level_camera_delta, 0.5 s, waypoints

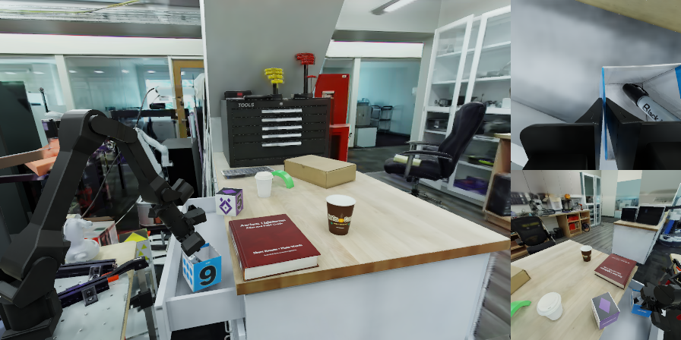R -202 456 703, 37 89 26, 55 1 -84, 1. Camera 414, -1 27 96, 100 3 0

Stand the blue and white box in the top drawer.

R501539498501500498499
